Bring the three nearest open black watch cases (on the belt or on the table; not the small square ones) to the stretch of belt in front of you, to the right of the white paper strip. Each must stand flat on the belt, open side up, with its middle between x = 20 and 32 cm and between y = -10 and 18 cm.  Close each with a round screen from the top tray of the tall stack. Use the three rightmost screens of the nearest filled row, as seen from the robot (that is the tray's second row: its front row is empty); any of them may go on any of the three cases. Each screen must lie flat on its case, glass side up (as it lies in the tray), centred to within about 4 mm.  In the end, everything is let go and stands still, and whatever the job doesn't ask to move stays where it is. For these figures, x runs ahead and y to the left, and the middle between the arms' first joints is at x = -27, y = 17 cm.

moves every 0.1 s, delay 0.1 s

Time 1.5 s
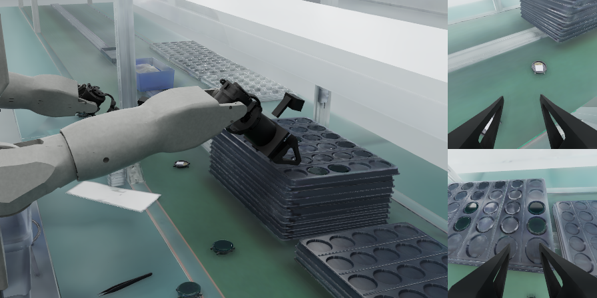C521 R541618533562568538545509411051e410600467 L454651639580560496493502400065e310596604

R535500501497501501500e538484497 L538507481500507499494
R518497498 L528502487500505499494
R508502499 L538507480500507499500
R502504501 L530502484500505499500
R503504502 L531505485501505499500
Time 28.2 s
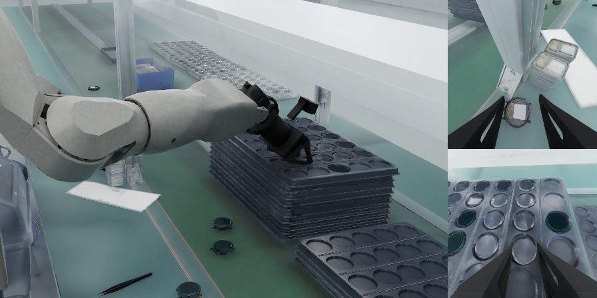C521 R547624547560571536545507411043e443578446 L427659617568559456444503417061e293576632

R496481502 L502504502500500499476
R501485505502499498500 L501502502500500499476
R503488506502499498500 L501501502500500500486
R503489507503499498500 L501501501500500500489
R503489507503500498500e507493497 L501501501500500500489
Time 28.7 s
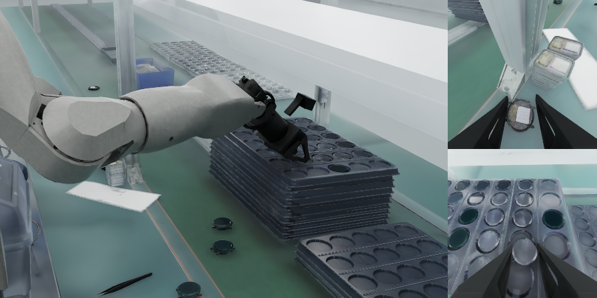C521 R545622545560572535545506411043e443577444 L428660617569558456445503417049e294577631

R503488507502500498500e508492497 L501501501500500500489
R504489504 L500496500
R505489503 L500491500
R501496503 L500482500
R498501502 L501475499
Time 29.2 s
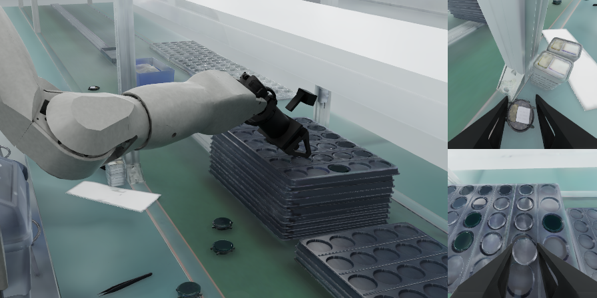C521 R547619546561570536545507411043e444576443 L428659617569558456444503417049e294577631

R498502501 L500483503
L499493503
L499498501
hold
hold
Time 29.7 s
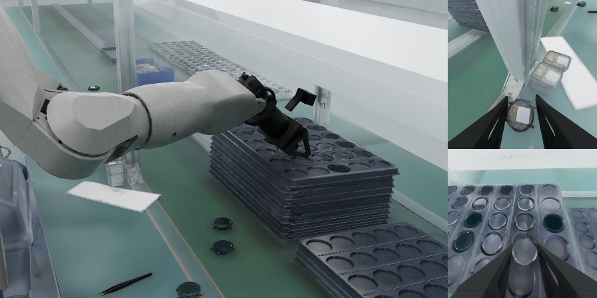C521 R546619546561570536545507411043e445576443 L429654617569558455443504418049e292574633

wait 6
L489492496500498500490
L477484491
L466480481499498501490
L467485482
L469484482500497501490
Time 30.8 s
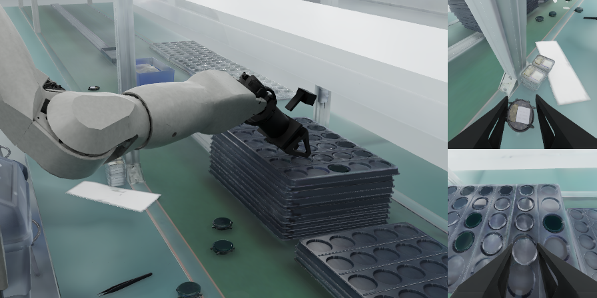C521 R546619546561570536545507411043e445576443 L421647614571557458447504415049e284569633

L473485483
L479481469500497500490
L482483455499496501490
L495487449499496500490
L505494450498497500490
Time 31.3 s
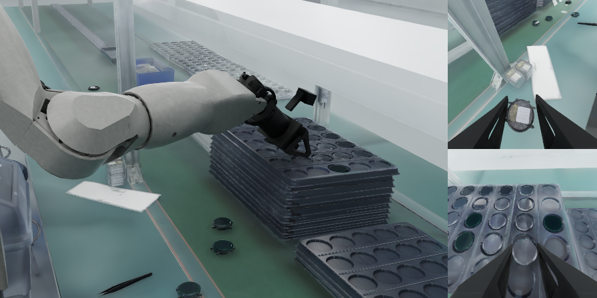C521 R546619546561570536545507411043e445576443 L412639603573558465454505412049e274563630

L521499452498496500490
L537497456500494498490
L552494463500494497490
L540494476499497497490
L545497483499496497490
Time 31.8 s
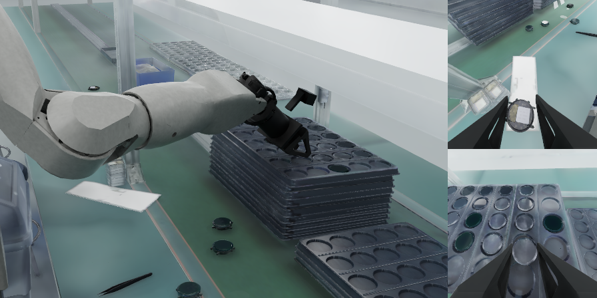C521 R546619546561570536545507411043e445576443 L423640580575559469460502408049e279577616

L531502494501497499490
L539506490500497500490
L532499491
L545501491500497499490
L533500496
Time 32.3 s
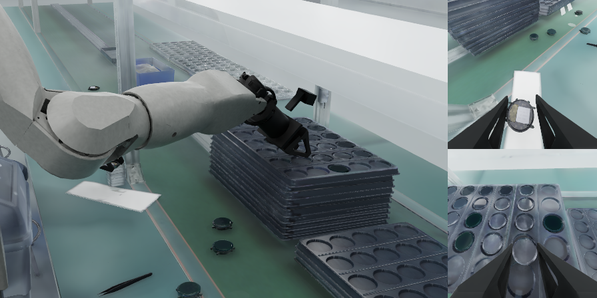C521 R546619546561570536545507411043e445576443 L439642576577558473465502406049e292588607

L546503492500497499490e538523478
L560503490500496499490e550526472
L572507486499494499490
L579501483499494498490
L578499486500494498490
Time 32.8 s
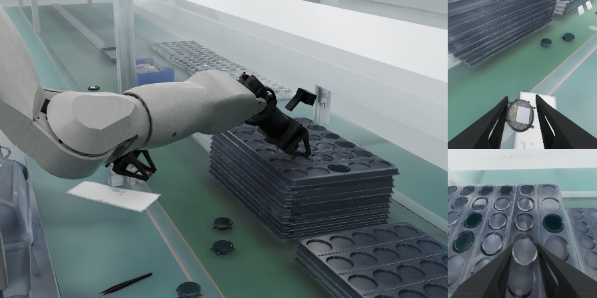C521 R546619546561570536545507411043e445576443 L462647574578560479472503404049e312599597

L576500486500495498490
L565508488500496499490
L554513489500496499490
L534522492500496499490
L518529494499497499490
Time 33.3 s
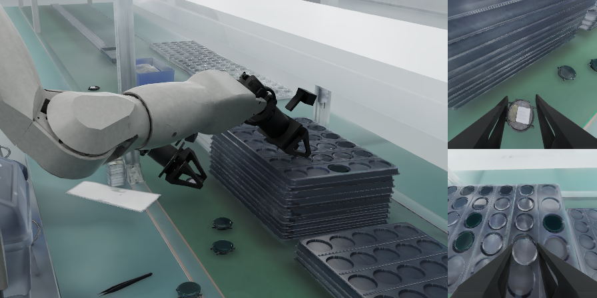C521 R546619546561570536545507411043e445576443 L493650569580558486481503402049e340604585

L504527496
L500519498
L501507499
L502505498
L502503498501500500520
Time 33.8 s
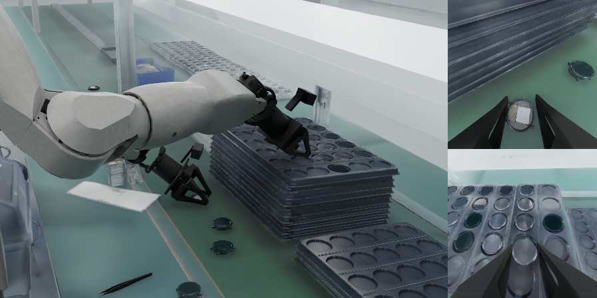C521 R546619546561570536545507411043e445576443 L495660569580558488483502401049e344604582

L501504499501500500520
L500502500501500500516
hold
L500495498
L500489498
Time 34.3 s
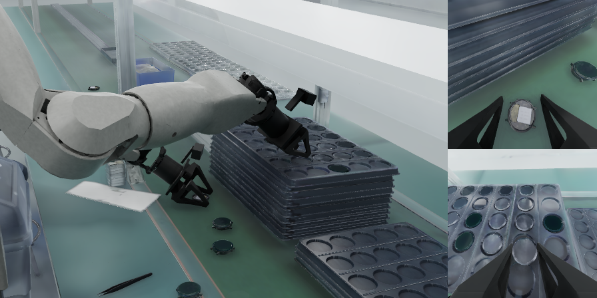C521 R546619546561570536545507411043e445576443 L495661569581557489484503401067e345604582

L500482499
L502474499
L501481499
L500493499
L498501500
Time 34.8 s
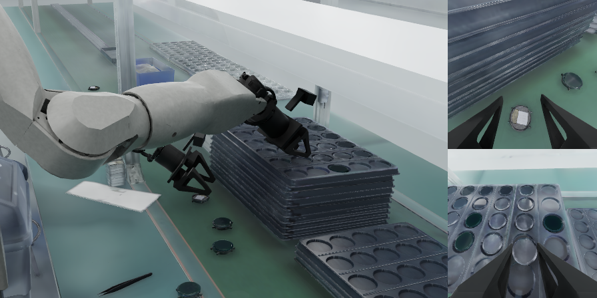C521 R546619546561570536545507411043e445576443 L497651568582557488484503401067e344604582

L498503500
L498502500
hold
hold
hold
hold
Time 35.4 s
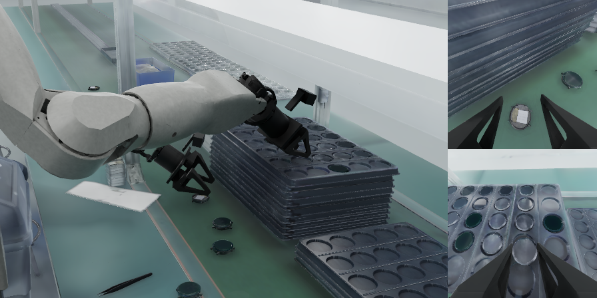C521 R546619546561570536545507411043e444576443 L496652568581557489484503401067e342604582

hold
R486499502500499500500 L486496504
R473497505501498500500 L471492507
R452497508501497500500 L449489513
R440502507500497500500 L437488518500501501500
R432502509500496500500 L431487518
R457503505500497501500 L454493511
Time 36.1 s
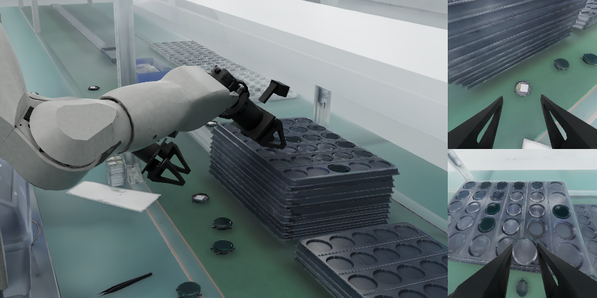C521 R529615549561569539548506413043e439578437 L477647573581557488483504402067e326603587

R458501505500497501500 L457492510
R477500501 L474492506
R464501507501497499500e480510495 L464483508
R474506506e483510499 L471494507
R457513509500497500500 L459491512
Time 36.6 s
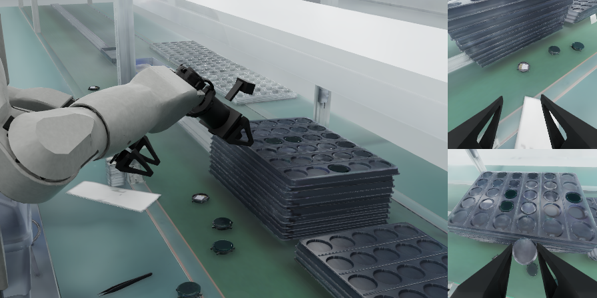C521 R513615551560568541552506415043e432580433 L459643577580558488483503402067e307599592

R468510510 L470494507
R466518514501497500500 L462487514500501499500
R480517510 L473492511
R474524513500498500500e478516510 L464492520
R480519509e480514509 L473495513
